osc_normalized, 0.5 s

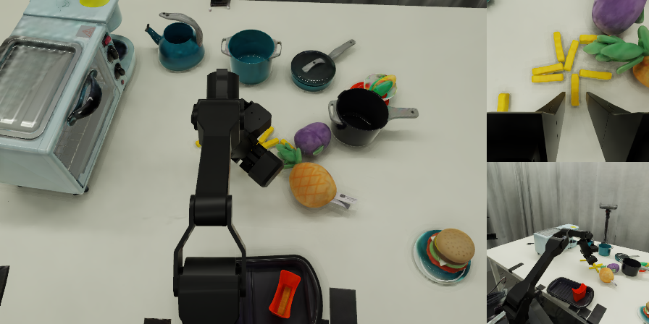R 555 120 49, 35 -18 -92, -47 -89 0, 26. Camera 149 2 769, 47 15 -87, 30 -95 0

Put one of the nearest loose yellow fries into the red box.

[0.026, -0.022, -0.161, -0.012, -0.012, -0.018, 0.39]
